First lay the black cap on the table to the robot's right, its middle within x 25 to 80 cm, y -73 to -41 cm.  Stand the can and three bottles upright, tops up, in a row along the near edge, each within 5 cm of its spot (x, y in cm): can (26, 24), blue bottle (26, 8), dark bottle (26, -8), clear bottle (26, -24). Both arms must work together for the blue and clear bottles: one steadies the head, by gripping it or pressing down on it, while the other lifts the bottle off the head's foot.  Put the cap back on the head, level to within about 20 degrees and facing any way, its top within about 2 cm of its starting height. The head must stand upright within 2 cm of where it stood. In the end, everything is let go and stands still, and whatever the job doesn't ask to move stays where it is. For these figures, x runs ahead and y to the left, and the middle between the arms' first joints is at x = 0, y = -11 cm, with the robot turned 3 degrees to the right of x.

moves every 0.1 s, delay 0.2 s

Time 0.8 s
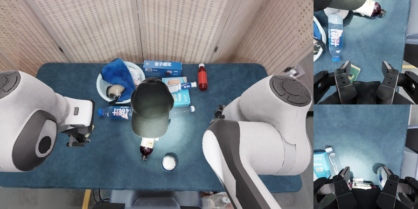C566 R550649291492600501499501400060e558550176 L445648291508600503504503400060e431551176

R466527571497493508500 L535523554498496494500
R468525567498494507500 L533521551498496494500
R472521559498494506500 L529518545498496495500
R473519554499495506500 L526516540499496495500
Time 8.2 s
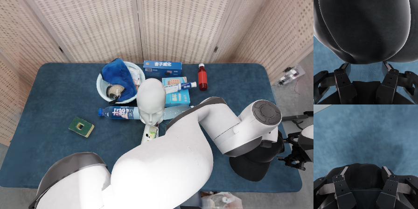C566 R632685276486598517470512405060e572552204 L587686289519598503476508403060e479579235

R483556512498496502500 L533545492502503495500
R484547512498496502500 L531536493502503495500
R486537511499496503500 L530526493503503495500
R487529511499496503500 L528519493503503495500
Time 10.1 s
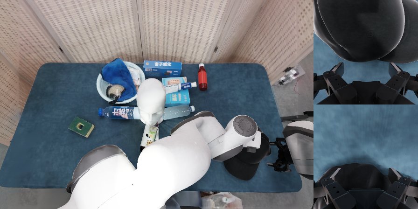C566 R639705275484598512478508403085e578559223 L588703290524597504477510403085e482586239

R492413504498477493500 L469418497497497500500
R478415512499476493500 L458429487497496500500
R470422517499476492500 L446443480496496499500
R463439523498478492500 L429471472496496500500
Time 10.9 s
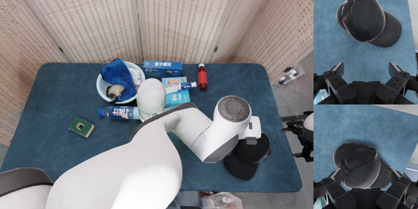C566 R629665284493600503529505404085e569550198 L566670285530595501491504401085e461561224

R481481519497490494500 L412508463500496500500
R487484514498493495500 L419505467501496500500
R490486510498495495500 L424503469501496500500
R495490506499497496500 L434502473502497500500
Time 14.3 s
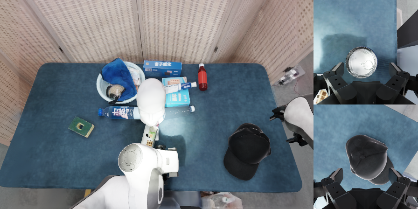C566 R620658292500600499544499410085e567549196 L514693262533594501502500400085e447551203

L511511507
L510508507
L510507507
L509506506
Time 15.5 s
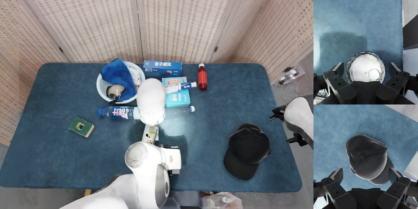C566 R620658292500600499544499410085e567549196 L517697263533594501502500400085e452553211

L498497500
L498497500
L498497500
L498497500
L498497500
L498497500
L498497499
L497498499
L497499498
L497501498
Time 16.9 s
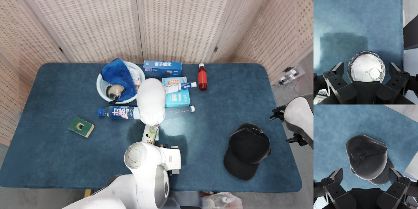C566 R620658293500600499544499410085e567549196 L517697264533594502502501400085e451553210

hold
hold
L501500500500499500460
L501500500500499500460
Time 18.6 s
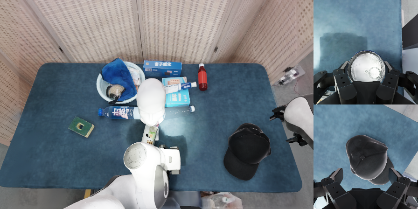C566 R620658293500600499544499410085e567549196 L517696263533594500501500400062e450552207

L483430499501513500490
L471420499502515500490
R490501500501498500500 L448432505503517501490
R479502499502496499500 L429447511503518501490
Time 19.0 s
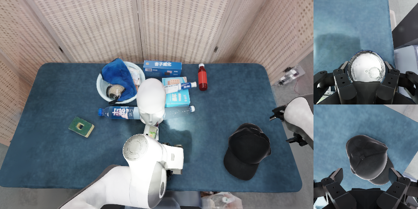C566 R620658293500600499544499410085e566549196 L517681262534594493488497401062e443550196

R461504498503492498500 L416470516503519501490
R447503496504489497500 L411487520502519501490
R430501493506487496500 L412498519502518500490
R419500490507486496500 L414503516501519500490
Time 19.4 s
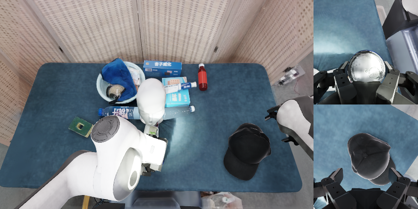C566 R614661294502600500550499413085e565549194 L495668267532594490470499404062e434549182

R411500488508485496500 L416506507501519500490
R408500486509484496500 L416508500501519500490
R409501486509484496500 L418511490501519500490
R410502486509484495500 L419514482501519500490
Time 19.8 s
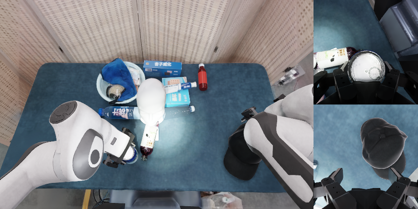C566 R590663293506600507563501422085e562549185 L468670271530594484454500411062e431549181

R412505487509484495500 L420516477501519500490
R413507489509484495500 L420516475501519500490
R415511490508484495500 L421515475501518500490
R416513491508484495500 L422515475501518500490
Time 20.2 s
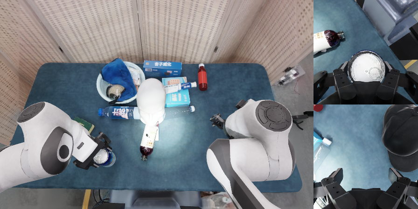C566 R562666291509598517576504435085e559549178 L444676266527594479438500421062e429549181

R418517493508484495500 L428516478501516500490
R418520495507484496500 L433517479501515500490
R420526497506485496500 L443522483500514500490
R420531500505485496500 L450528486499513501490
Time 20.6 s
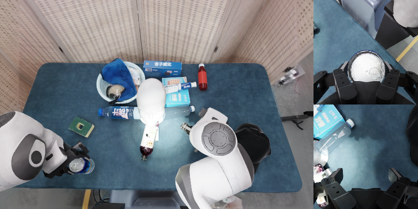C566 R537670289511596527587504451085e556549179 L421680258524594476427501432062e428549182

R425532502504486497500 L464533492499509501490
R429531505504488497500 L473537495499506502490
R439527509503490498500 L482534497499505502490
R445524512503491498500 L486529497498504502490
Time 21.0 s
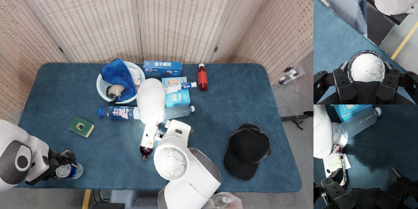C566 R514678286511593536594501467085e550549187 L410687255523594475422503437062e426549186

R453519512502493499500 L489522498499503501490
R459516512501494500500 L490517499
R469513512501496499500 L491514501
R477510511 L492513501
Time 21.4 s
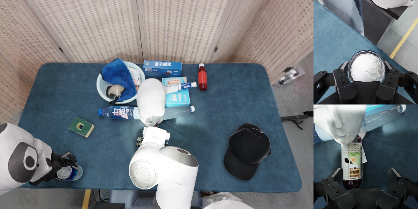C566 R499685286509591540597501477085e547550198 L408694254521594473421500439062e425549194

R486506511 L494510502
R492503510 L495508502
R496501509 L496506502
R499500508 L497505502
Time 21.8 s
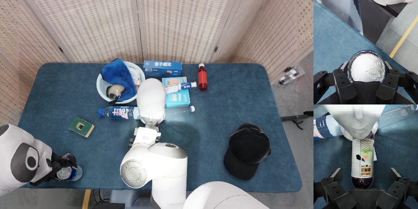C566 R493687287507591540598501480085e546551205 L407696253521594473421500439062e425549197

R499499507 L497505503
R498500506 L497505502
R498500504 L499504502
R498501502 L500503502
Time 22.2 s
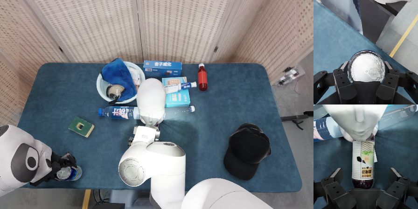C566 R494687288509591541598500479085e546551206 L406696253521594474420501440062e424549197

L500503502
L500503502
L500503502
L500503502
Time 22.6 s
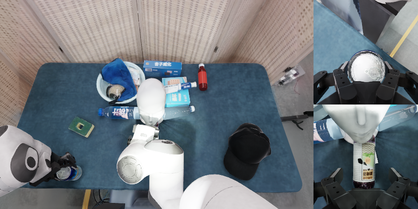C566 R493687289509591541598500478085e546552207 L406696253521594474420501439062e424549198

L500503502
L500503502
L500503502
L500503502
L500503502499501501523
L500503502499501501523
L500503502499501501523
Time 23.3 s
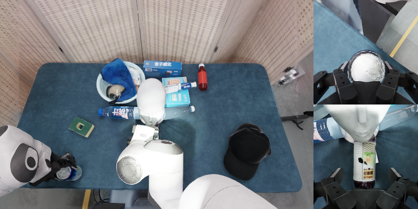C566 R493687289509591541598500479085e546552207 L406696253521594474420501439062e424549198

L500503502499501501516
L500502501
hold
hold
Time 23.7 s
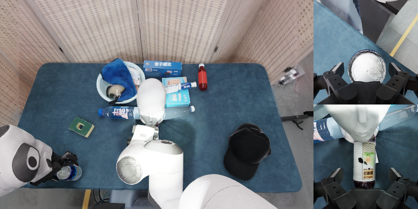C566 R493687289509591541598500479085e546552207 L407697254520594474420501440085e424549199

hold
hold
hold
hold
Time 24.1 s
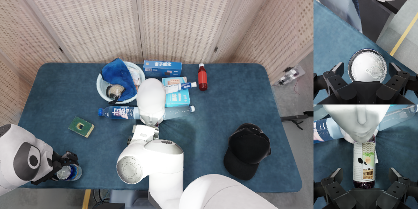C566 R493687289509591541598500478085e546552208 L406697254520594473420500441085e424549199

hold
L500488499
L500476499
L500458502
L499442506
L498438526500492495500
L496441545497484491500
L495456566494477486500
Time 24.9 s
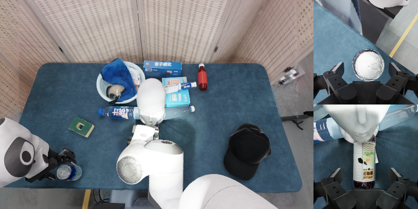C566 R493687289509591541598500478085e546552207 L406686257522593471421500439085e424549195

L492473580491475484500
L495497588488474482500
L497517592485473482500
R501510500 L504536590484474482500
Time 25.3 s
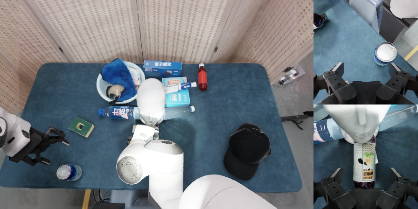C566 R493687289509591541598500478085e546551207 L406671277544587479440511421085e423551204

R500519502 L509546586485475482500
R499531505 L511548578487476482500
R497543506 L512543571489477483500
R494550508497500501500 L510533562491480484500
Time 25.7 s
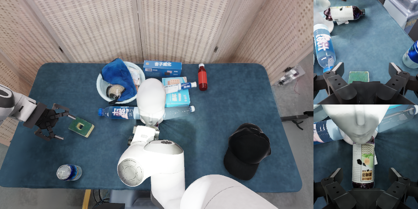C566 R494688289510589544598500479085e546552209 L410682303564575483466508406085e420561233

R491553510496501501500 L509524556493481485500
R489549511496501502500 L507516548495484487500
R488544511496501502500 L505511542496486488500
R488536510496500502500 L503505533497489490500
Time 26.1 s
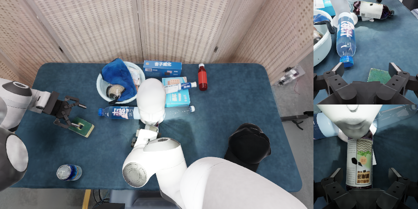C566 R496698290510589544598499479085e545555219 L414695319576564491486502401085e417575251

R490529510497500501500 L502502527498491492500
R491521508 L500497518499494494500
R491516507 L500493512500496495500
R492513505 L499490508500497496500
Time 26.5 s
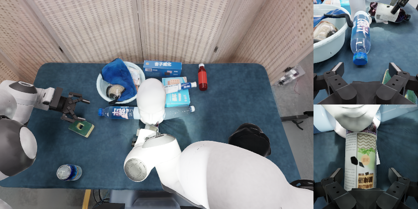C566 R495705291510590542598499479085e545559226 L416699326580560496495499400085e414582256

R492512504 L499489506501498496500
R493512504 L499489505501498497500
R494512504 L499490505501498497500
R494512504 L499492504501498497500
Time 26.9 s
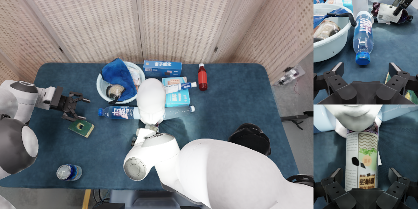C566 R494705292510590542598499479085e545560228 L416699327581559496496499400085e414583256

R495510502 L499493502
R497507501 L500496501
R499503500 L501498500
L502499500
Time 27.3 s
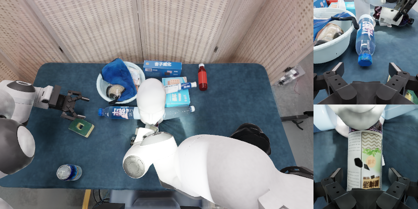C566 R493708292509591541598499479085e544562231 L415697328582556498497500400085e412583256

R501497500 L502499499
R502496500
R502496500
R502496500
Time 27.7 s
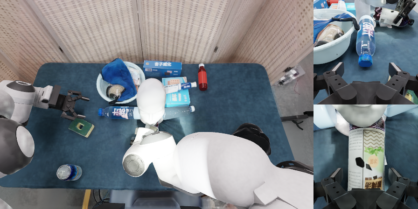C566 R492709293509591540598500479085e544563232 L416697328583556498497500400085e412583256

R502496500
R502496500
R502496500
R502496500
R502496499
R502497499
R502498498
R502500497
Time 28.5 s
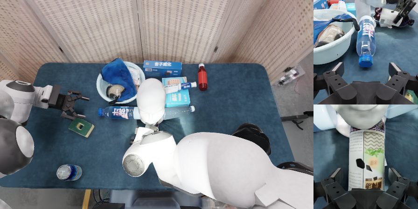C566 R492708293509591541598500479085e544562232 L416697329583556498497500400085e412582256

R502500497
R501501497
hold
hold
